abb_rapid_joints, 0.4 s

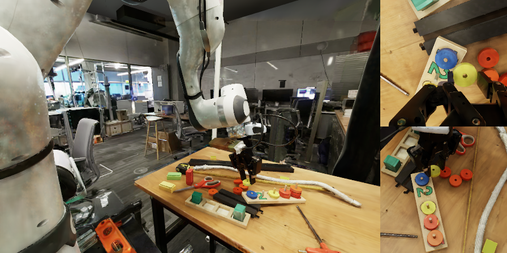R joints 6 31 -5 -124 -21 158 31, 577 -11 74, 7 -18 -98, 20 97 -16, 35. Camera 62 -303 398, 63 75 -21, 76 -65 -3
MoveAbsJ [5.8,30.8,-5.3,-123.7,-20.8,157.7,31.2], vmax, fine, tool0;
g_MoveTo 35.2;

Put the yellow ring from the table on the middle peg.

MoveAbsJ [-7.6,34.4,2.3,-111.3,-3.4,144.9,24.7], vmax, fine, tool0;
g_MoveTo 0.0;
